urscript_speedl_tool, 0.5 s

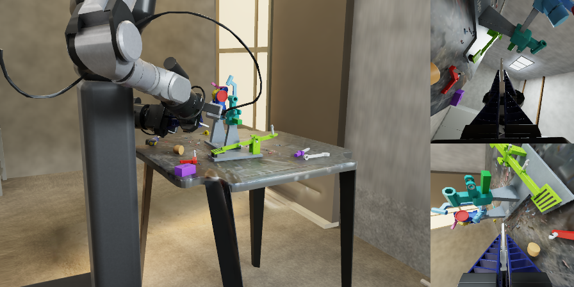R -48 213 1255, 34 47 81, -20 88 -43, 13. L -92 201 1253, 90 1 -43, 21 -88 42, 10. Camera 325, 0 22 98, 100 0 0

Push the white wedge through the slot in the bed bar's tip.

speedl(in_tool([0.037, -0.033, -0.026, -0.13, -0.01, -0.39]), a=5) # right
rq_move(223) # right
speedl(in_tool([-0.002, -0.002, -0.004, 0.00, 0.00, 0.00]), a=5) # left
rq_move(255) # left
